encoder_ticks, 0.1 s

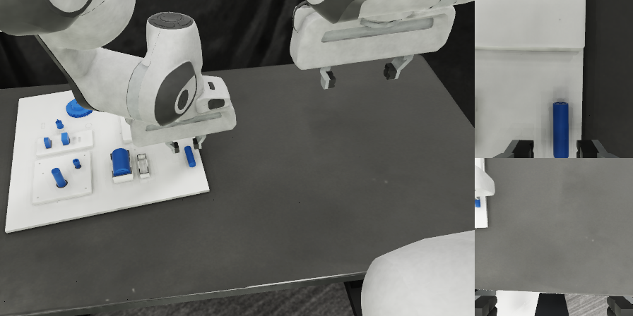R joints 0 -38 1 -158 0 120 45, 334 -242 320, 1 -2 -100, 2 -100 2, 78. L joints -24 30 -2 -125 4 156 10, 497 8 53, 1 1 -100, 11 -99 -1, 31. Camera -122 5 700, 66 -11 -75, -17 -99 0
2052,1612,2059,251,2044,3416,2564,78,1780,2393,2022,623,2095,3819,2160,31

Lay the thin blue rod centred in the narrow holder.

2052,1612,2059,251,2044,3416,2564,78,1780,2413,2019,641,2092,3822,2160,31
